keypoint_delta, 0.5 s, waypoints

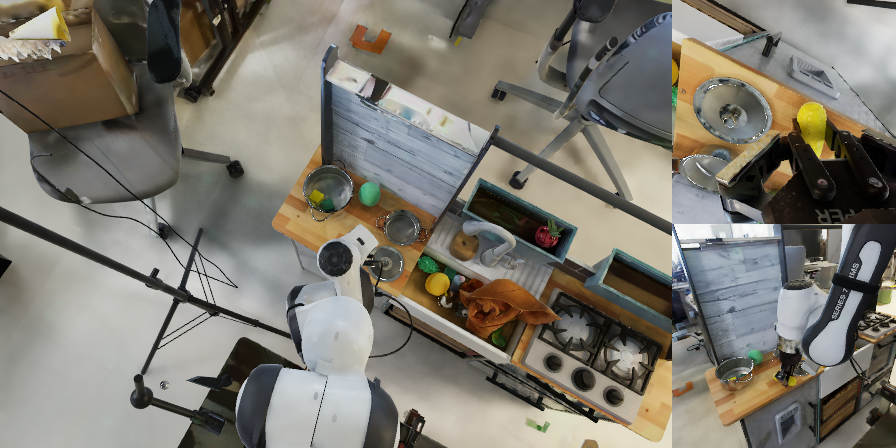R 31 1291 265, 10 97 20, -99 9 5, 33. Camera 1311, 0 96 27, 100 0 0

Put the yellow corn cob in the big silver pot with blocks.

R488418520464502507530495504
